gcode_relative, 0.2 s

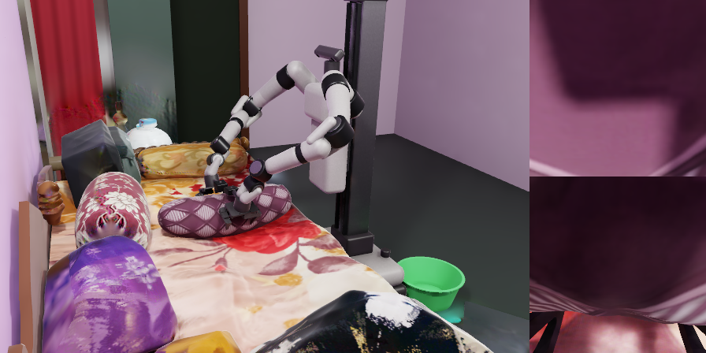R 434 -39 35, -5 37 -93, 99 11 -1, 89. L 410 142 44, 6 -38 -92, -99 -14 0, 89. Camera 897 1687 819, -33 -88 -34, -93 36 0

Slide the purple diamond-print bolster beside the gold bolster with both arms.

T1 G91 G1 X-0.8 Y-10.7 Z-0.1 A0.2 B-0.1 C-0.6 S88.9
T2 G91 G1 X0.2 Y-11.3 Z0.0 A-0.2 B0.0 C-0.4 S89.2
